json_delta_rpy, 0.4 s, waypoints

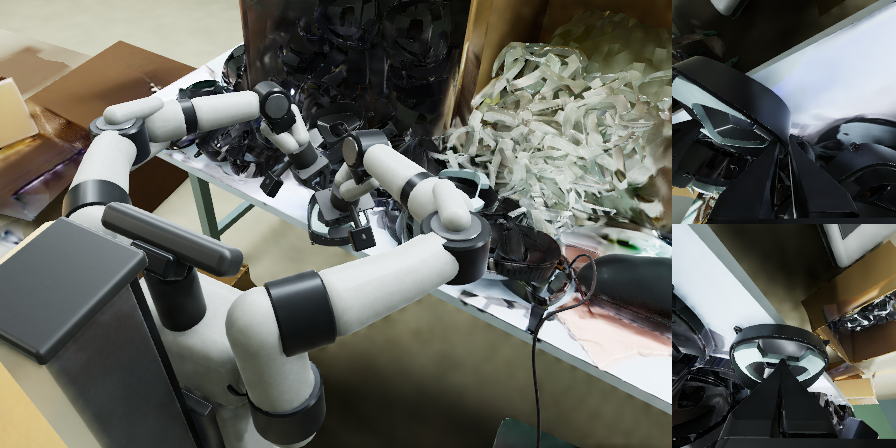R 425 0 44, 23 23 -95, -76 65 -2, 0. L 498 80 43, 20 -32 -93, 55 82 -16, 11. Camera -304 -370 843, 63 33 -70, 46 -89 0

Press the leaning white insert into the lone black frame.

{"right": {"position": {"x": 0.8, "y": -0.9, "z": -8.7}, "rotation": {"roll": -0.3, "pitch": -0.1, "yaw": 0.1}}, "left": {"position": {"x": 0.3, "y": 0.0, "z": 0.1}, "grip": 0.00}}
